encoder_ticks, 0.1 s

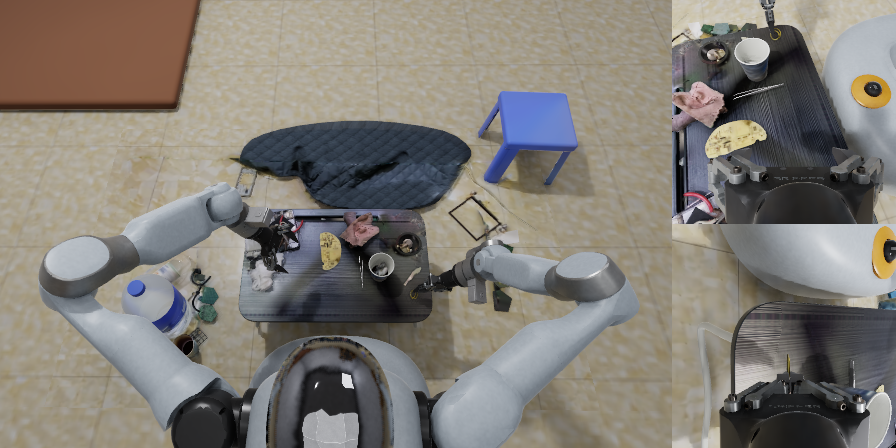R joints 32 39 -126 85 -49 29 24, 388 -245 292, 0 57 -82, 0 82 57, 2. L joints 137 43 -77 -93 -50 3 53, 438 128 447, -12 -49 -86, -97 25 0, 96. Camera -16 -11 1585, 44 1 -90, 1 -100 -1
2412,2493,616,3012,1486,2378,2322,2,3605,2535,1169,990,1480,2083,2650,96

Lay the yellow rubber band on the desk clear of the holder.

2392,2500,620,3000,1486,2369,2328,15,3605,2535,1169,990,1480,2083,2650,97
